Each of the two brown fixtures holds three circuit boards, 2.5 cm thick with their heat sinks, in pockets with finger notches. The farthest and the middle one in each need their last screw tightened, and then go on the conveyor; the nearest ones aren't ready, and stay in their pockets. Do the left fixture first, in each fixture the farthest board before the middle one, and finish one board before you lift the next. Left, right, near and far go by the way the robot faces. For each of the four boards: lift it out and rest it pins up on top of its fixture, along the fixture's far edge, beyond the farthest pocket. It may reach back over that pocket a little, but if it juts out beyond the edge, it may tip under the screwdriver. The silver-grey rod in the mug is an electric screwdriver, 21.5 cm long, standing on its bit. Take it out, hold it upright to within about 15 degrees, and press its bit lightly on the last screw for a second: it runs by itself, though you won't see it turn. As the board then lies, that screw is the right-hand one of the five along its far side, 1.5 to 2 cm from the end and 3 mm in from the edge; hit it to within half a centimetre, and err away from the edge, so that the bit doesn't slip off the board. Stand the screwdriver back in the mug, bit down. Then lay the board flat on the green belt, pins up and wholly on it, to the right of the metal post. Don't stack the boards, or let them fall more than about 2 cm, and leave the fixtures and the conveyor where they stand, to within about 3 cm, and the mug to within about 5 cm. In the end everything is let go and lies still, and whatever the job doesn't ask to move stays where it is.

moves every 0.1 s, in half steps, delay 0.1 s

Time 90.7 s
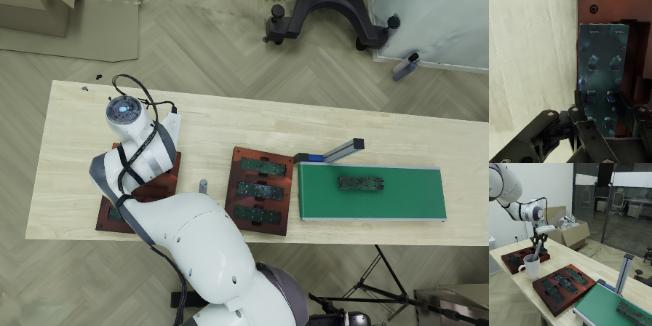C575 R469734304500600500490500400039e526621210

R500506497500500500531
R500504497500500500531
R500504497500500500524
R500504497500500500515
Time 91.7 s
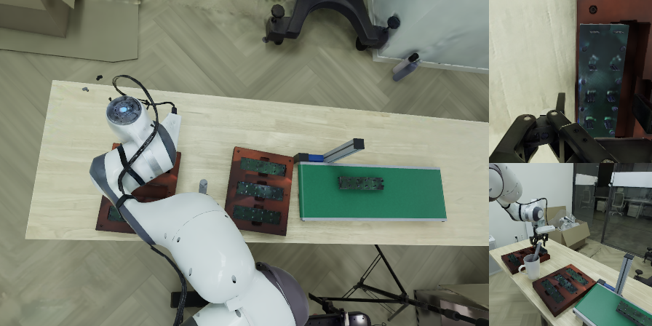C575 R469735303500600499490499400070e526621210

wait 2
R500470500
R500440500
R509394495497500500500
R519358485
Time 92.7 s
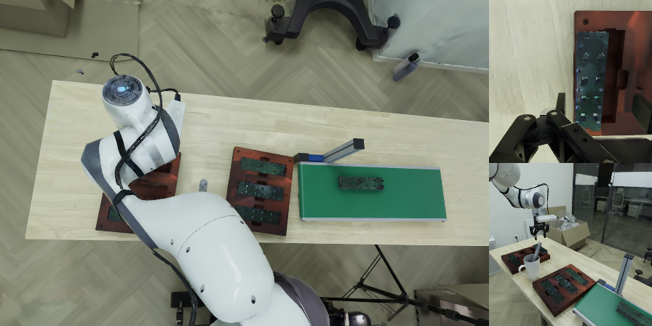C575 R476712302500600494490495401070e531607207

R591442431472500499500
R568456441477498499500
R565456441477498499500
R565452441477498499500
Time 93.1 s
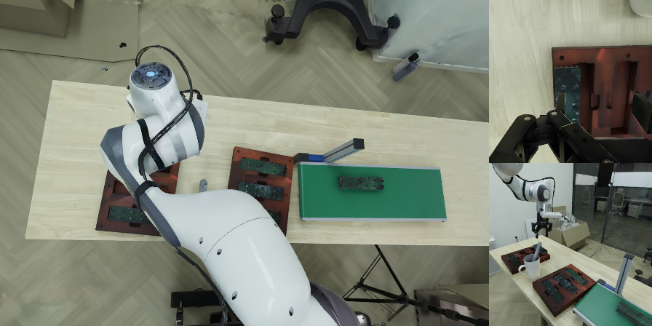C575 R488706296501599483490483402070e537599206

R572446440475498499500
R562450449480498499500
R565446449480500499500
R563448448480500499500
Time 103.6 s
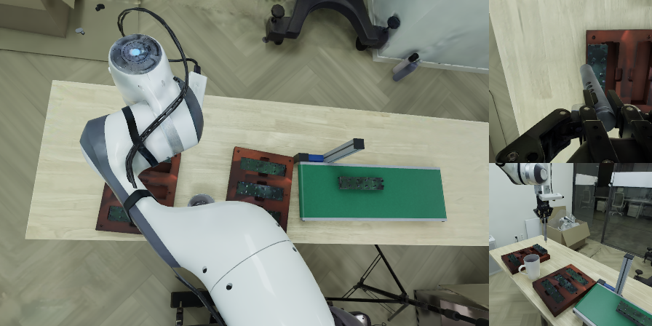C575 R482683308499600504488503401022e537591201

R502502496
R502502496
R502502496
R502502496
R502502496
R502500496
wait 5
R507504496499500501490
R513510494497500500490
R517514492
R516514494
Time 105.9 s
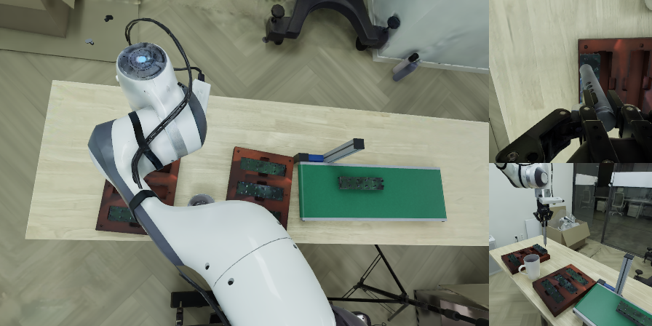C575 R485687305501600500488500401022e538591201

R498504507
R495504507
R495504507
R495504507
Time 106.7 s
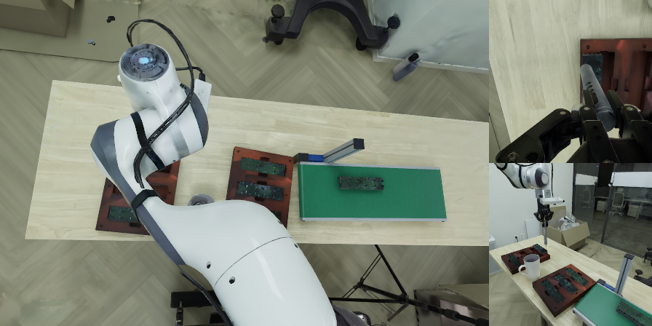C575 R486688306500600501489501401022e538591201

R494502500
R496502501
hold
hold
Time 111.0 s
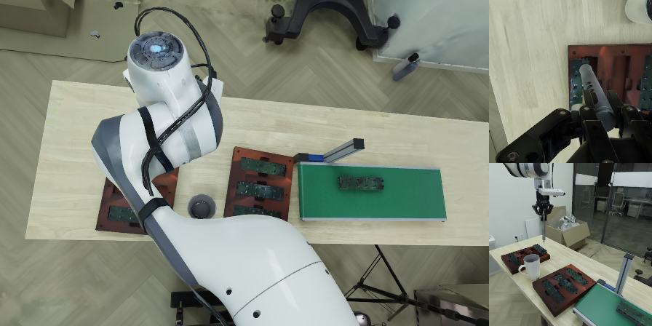C575 R493675298499600496488496401022e543581195

R560450423493496507490
R565446417494496508490
R552448436497498508490
R555444433498498507490
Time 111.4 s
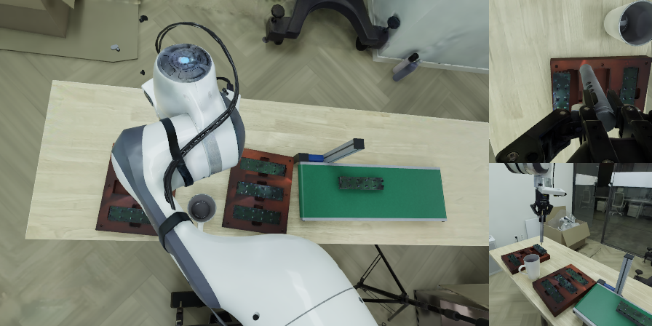C575 R501673289498600491489491401022e547574189

R557444429498498507490
R560446423497496508490
R550448439500498508490
R545450443500498508490
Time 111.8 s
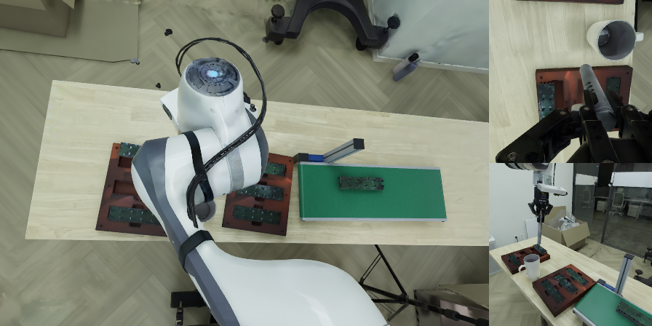C575 R509670281497599487489487401022e550569182

R541450447501498507490
R536452451501498507490
R533454456501498507490
R529456463501498507490
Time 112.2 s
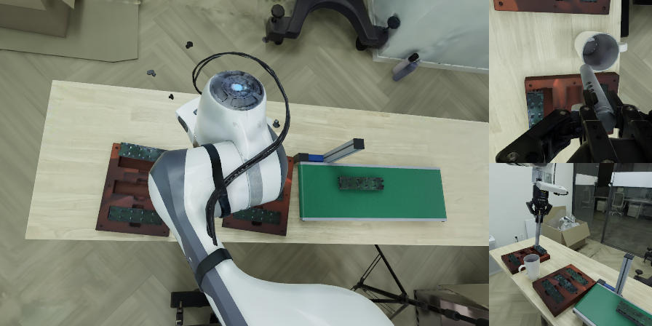C575 R514669275496599486490485402022e552565177

R524456467503498506490
R521458473503498506490
R518458475503498506490
R517458477503498506490
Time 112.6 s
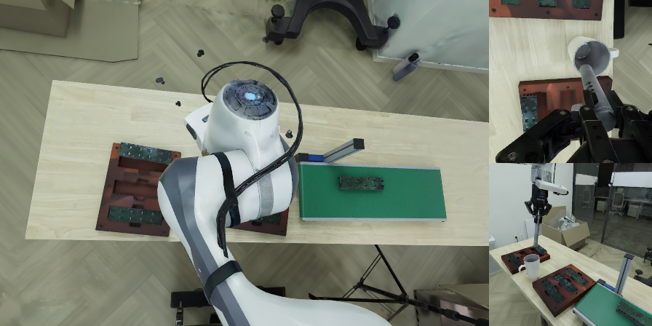C575 R516668272495599485490484402022e553563173

R518458478503498506490
R515460481503498506490
R512460484503498506490
R509460486503498506490
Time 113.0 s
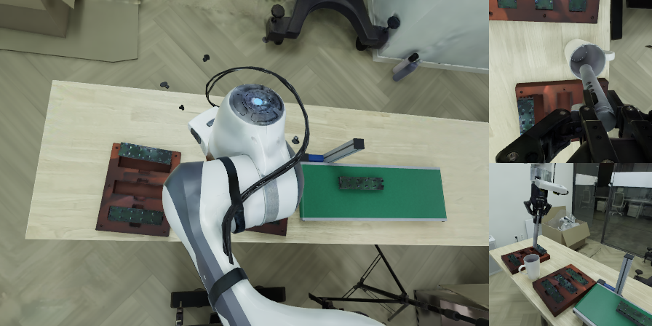C575 R518667270495599484490484402022e554562171

R508460490503498506490
R506462492503498506490
R506462492503498506490
R506462492503498506490
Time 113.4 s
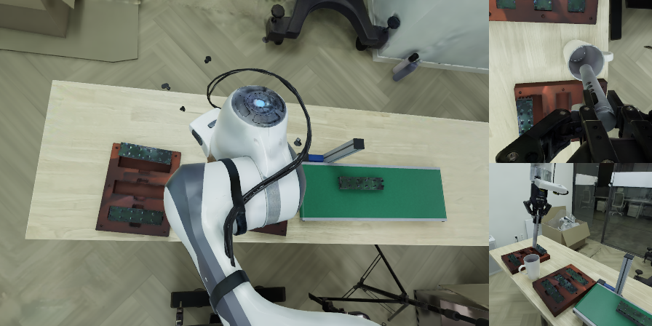C575 R518667270494599484491484402022e554561170

R507466493
R506476495
R502488496
hold
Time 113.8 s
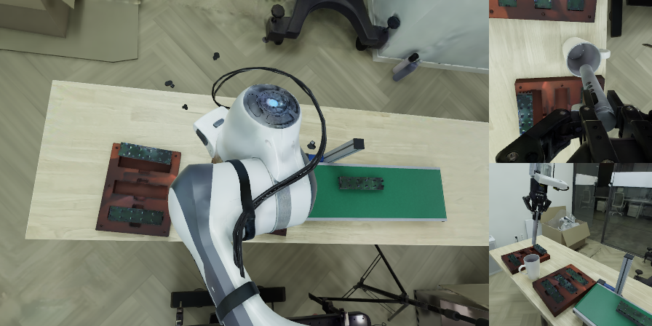C575 R519662269493599486492485401022e554560168

R499506501
R498508504
R497506506
R498504507
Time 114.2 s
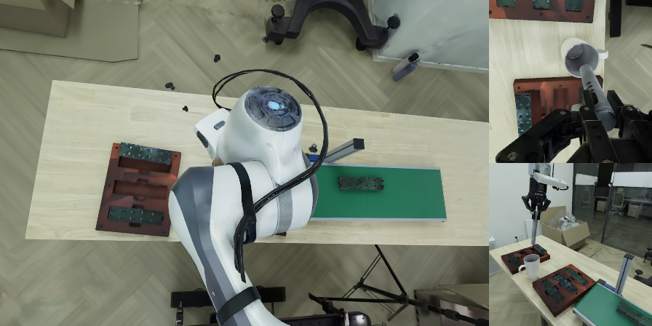C575 R520662268493599485492485402022e554560167

R498504507
R498504507
R497502508
R497502508
R497500508
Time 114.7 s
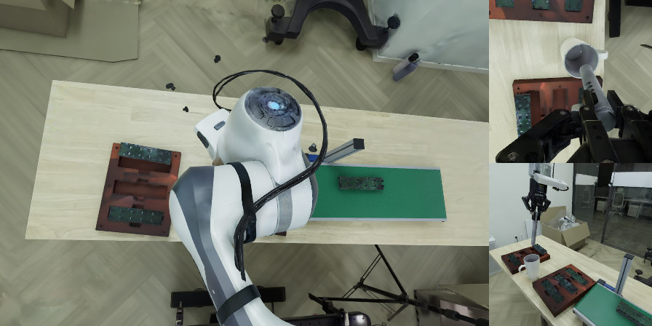C575 R520663268493599485492484402022e554560167

R497498508
R497498508
R497498506
R498500504
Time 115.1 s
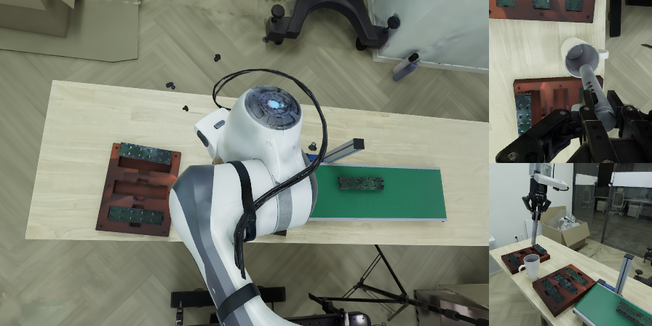C575 R519663268492599485492484402022e554560168

hold
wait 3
R503524503496502501490
R503550506490502504490
R504578510485500508490
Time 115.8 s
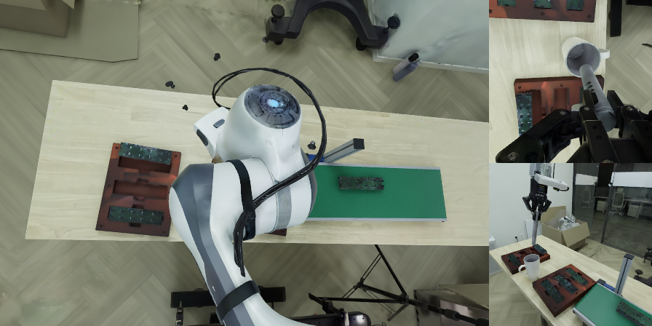C575 R520664269492598484491483402022e554561170

R504594513483500511490
R502600517481500512490
R503600519481500512490
R502596520481500512490
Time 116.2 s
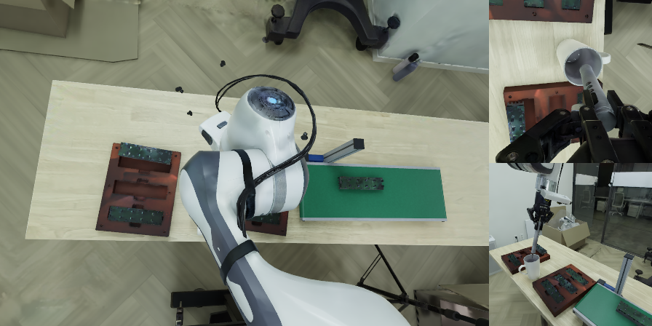C575 R521679270489596475492474404022e555566179

R502592520481502512490
R501590516483502511490
R498590510485502511490
R496580504488500508490
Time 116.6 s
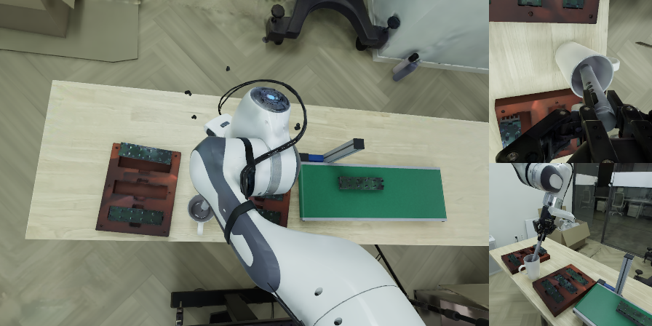C575 R521694271485593467493466406022e556574189

R492568500493500507490
R493542498497500506490
R494520500
R496502501
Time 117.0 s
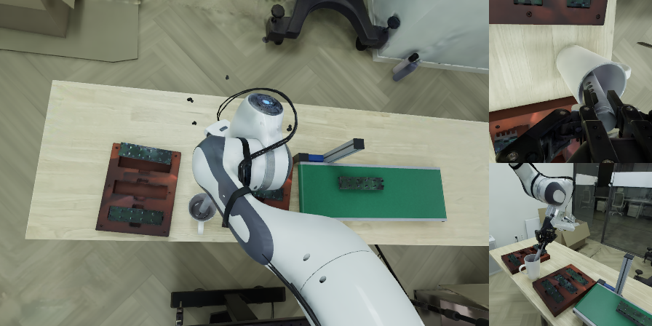C575 R521704271483592464494463407022e556579195

R496494501
R496492501500500503540
R497494500500500503540
R497494500500500503540
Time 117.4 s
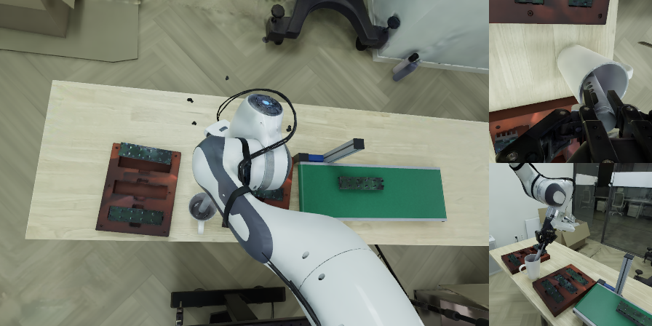C575 R521703272483592465494463407030e556579195

R499496496499500501539
R499498493499500501530
R499498493499500501521
R499500493499500501513
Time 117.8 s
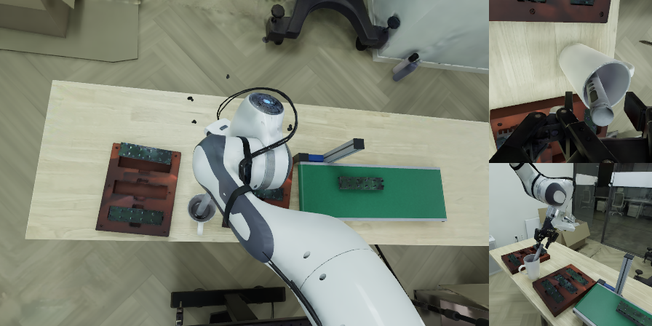C575 R520703272482592465494464407066e556579195

R500500492
R502500493
R502500493
R502500493
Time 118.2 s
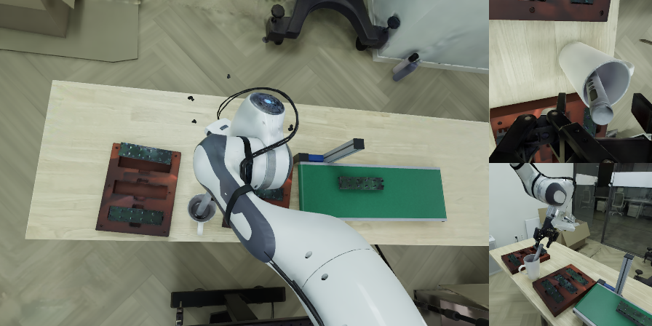C575 R520703272482592465494463407070e557579195

R502500493
R500500494
R502498496
hold
R505470509
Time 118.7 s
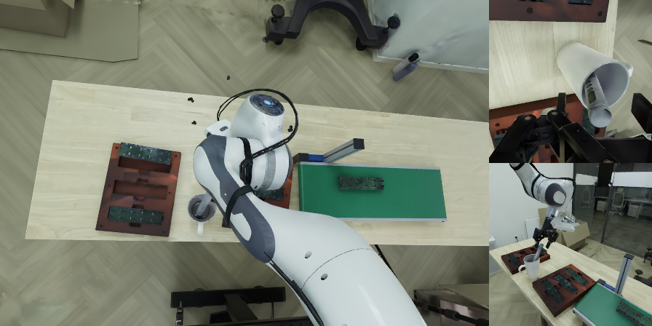C575 R520703271482592464495463407070e557579195

R512442519
R511410539501500499506
R509388557503500497506
R480424564509502495500
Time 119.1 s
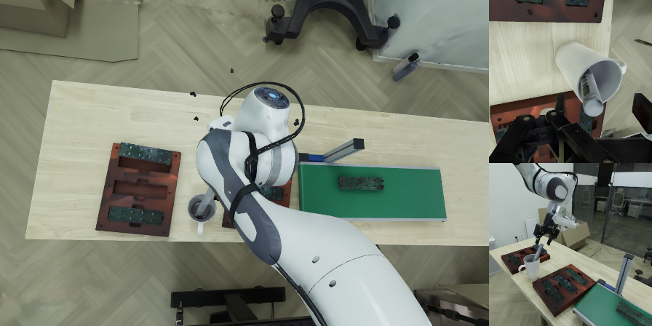C575 R522694274482592464495463407076e557578194

R453468564513502494500
R434510558513504491500
R422540557515504489500
R419554566518504487500
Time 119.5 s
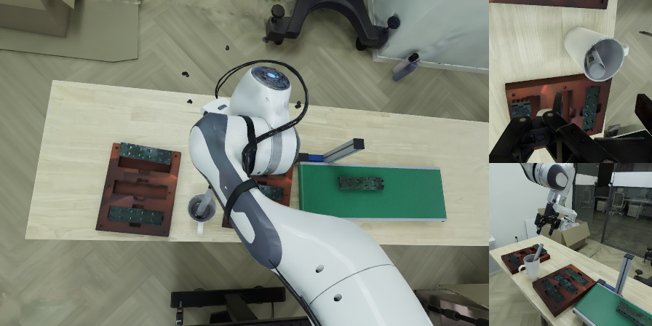C575 R516688279482593469495467406076e555577193

R422560571520504487500
R423560573520504487500
R423558573520504487500
R426558573520504487500
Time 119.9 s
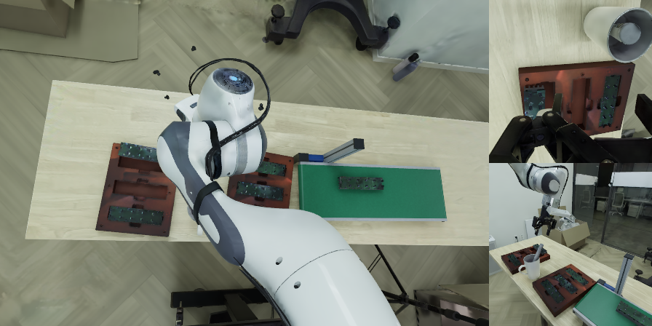C575 R502695286485596477493476403076e549582197

R424558574522504488500
R424560574522504488500
R426560573522504488500
R426560573522506485500
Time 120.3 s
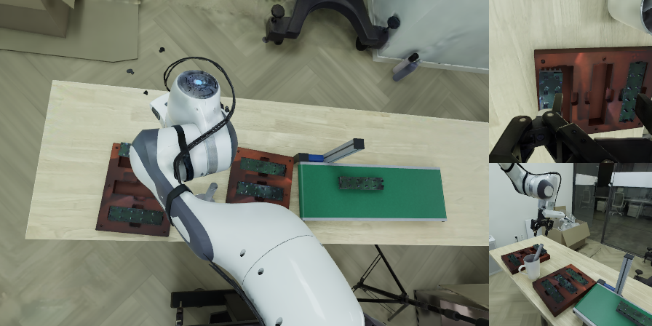C575 R490701292488598485492484402076e543588201

R424562574523506487500
R423562573523506487500
R423564573523504487500
R426564573523504487500
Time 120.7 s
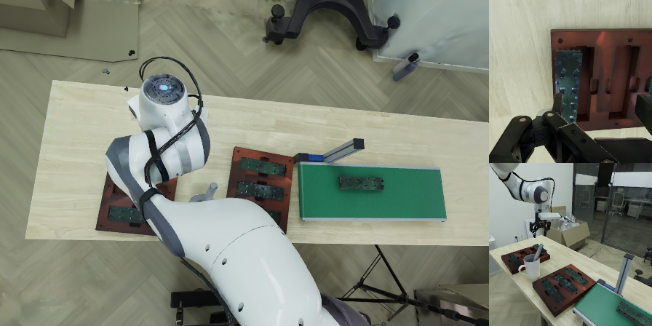C575 R479708297491599492491491401076e536596204

R430562572523504487500
R446552563520504490500
R459552553516504491500
R472552547515504492500
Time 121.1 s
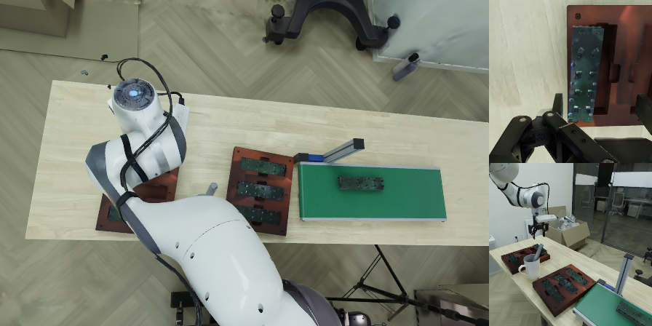C575 R470714302494600498490498401076e530605206

R480550543515504492500
R483548540515504492500
R484544536512502492500
R487532531512502492500
